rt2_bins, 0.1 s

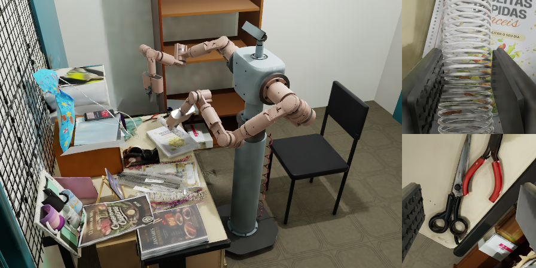R 447 -500 142, -1 0 -100, 50 -86 0, 59. L 427 -159 150, 21 -53 -82, -93 -38 0, 29. Camera 875 1533 1292, -28 -77 -56, -94 34 0

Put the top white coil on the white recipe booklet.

0 128 128 128 128 128 128 69 129 124 108 128 128 128 199
